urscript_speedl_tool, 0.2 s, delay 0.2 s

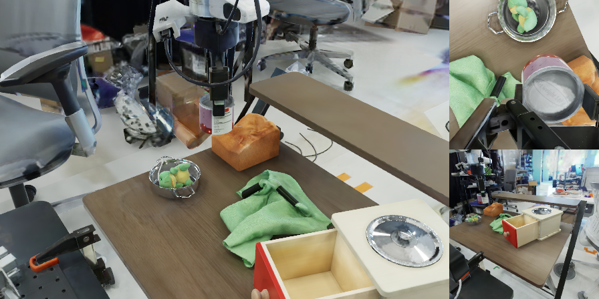R -14 381 747, 0 100 0, -9 0 100, 65. Camera 546, 0 54 84, 100 0 0

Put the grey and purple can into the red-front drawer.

speedl(in_tool([-0.179, -0.365, 0.009, 0.00, 0.00, -0.18]), a=5)
rq_move(126)
